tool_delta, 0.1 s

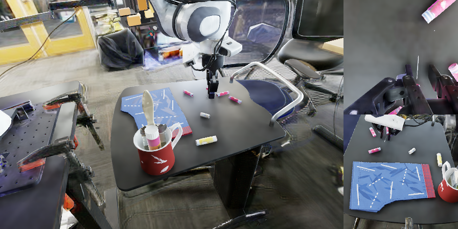R 118 401 631, 0 100 0, 4 0 100, 28. Camera 414, -5 61 79, 100 9 0

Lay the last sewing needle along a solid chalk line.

R503498495500500500472
